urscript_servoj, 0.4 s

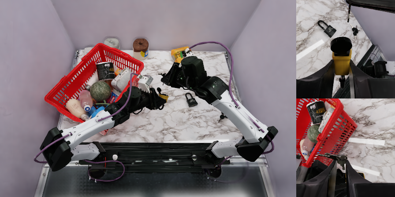R joints 42 79 91 -43 8 42, 296 -39 332, 71 46 -52, 17 -84 -52, 17. L joints -49 69 48 7 7 -37, 232 -27 247, 54 -81 -24, -57 -56 60, 24. Camera -151 56 973, 47 -2 -88, 0 -100 2
servoj([0.7256, 1.3835, 1.5869, -0.7456, 0.1371, 0.7254]) # right
rq_move(213) # right
servoj([-0.8626, 1.2023, 0.8382, 0.1259, 0.1166, -0.6455]) # left
rq_move(195) # left

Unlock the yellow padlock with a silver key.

servoj([0.6881, 1.3767, 1.5599, -0.7004, 0.0302, 0.7474]) # right
rq_move(255) # right
servoj([-0.8688, 1.2014, 0.8424, 0.1287, 0.1013, -0.6469]) # left
rq_move(255) # left
